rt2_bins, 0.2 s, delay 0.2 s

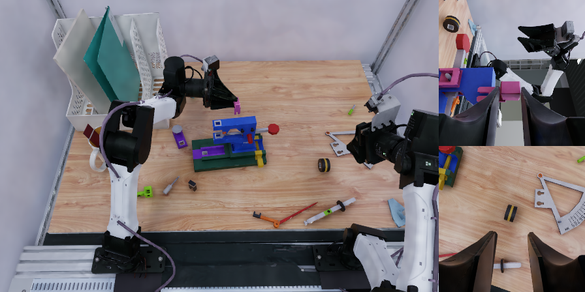R 228 -299 241, 78 27 -57, 35 -94 4, 33. L 405 9 210, -9 -100 0, -4 0 100, 19. Camera -200 51 920, 53 0 -85, -1 -100 -1

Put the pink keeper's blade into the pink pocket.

0 128 128 128 128 128 128 151 125 120 124 128 129 125 255
